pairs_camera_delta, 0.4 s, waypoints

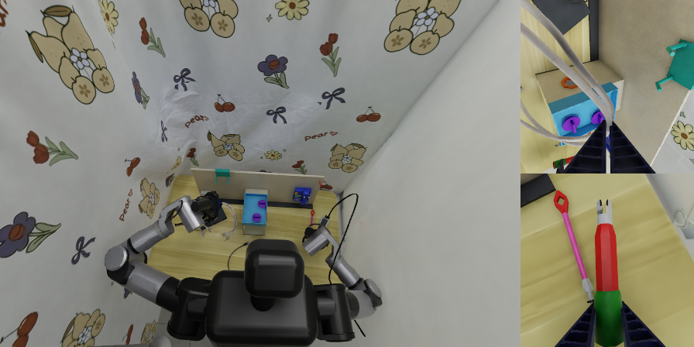R 293 329 1371, 21 11 97, 87 43 -23, 26. L -179 134 1200, 22 -2 98, 0 -100 -3, 6. Camera 1413, 2 -52 -85

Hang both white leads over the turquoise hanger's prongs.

R: position x=+0 y=+0 z=+0 rotation rx=+0.0 ry=+0.0 rz=-0.1 grip=-26 | L: position x=-8 y=-95 z=+46 rotation rx=+11.7 ry=-1.4 rz=+3.0 grip=-5
